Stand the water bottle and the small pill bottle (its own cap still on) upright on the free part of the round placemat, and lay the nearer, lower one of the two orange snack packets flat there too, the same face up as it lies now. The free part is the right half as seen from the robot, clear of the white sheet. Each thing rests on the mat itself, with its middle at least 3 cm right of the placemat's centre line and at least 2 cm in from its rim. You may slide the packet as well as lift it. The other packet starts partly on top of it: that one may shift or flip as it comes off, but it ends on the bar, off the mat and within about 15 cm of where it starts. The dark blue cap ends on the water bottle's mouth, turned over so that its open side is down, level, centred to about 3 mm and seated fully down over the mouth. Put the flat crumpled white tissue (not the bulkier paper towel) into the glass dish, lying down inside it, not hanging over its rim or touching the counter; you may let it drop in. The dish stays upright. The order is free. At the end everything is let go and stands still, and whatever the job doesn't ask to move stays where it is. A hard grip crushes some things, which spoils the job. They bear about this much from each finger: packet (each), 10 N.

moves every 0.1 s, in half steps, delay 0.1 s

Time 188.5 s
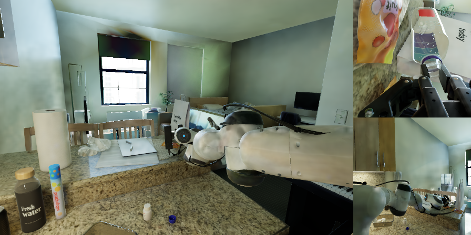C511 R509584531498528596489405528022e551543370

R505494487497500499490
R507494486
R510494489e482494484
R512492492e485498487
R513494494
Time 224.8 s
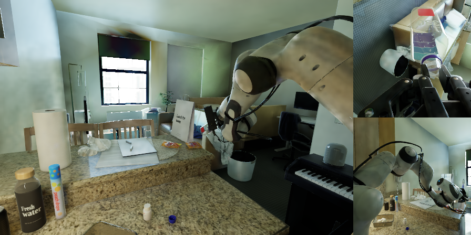C511 R567560520499549587479415548022e566484371

R493526580505482502490
R493520567505486502490
R494514560505488502490
R491508552504490500490
R488506547504490500490
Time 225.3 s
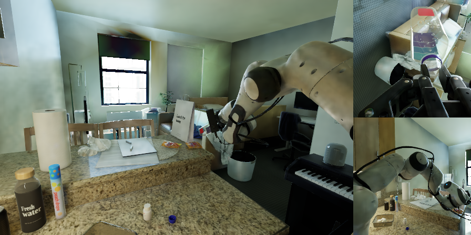C511 R568565530492548587477414545022e577492380

R490506542504490500490
R492506536502492499490
R493504534502494499490
R495504533
R494504531502494499490
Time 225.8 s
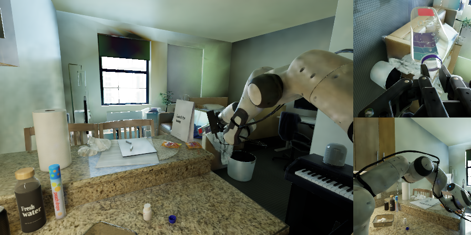C511 R568567535489546588477413543022e583497384

R494504531501494497490
R496502526
R498498521
R496496515
R494498511
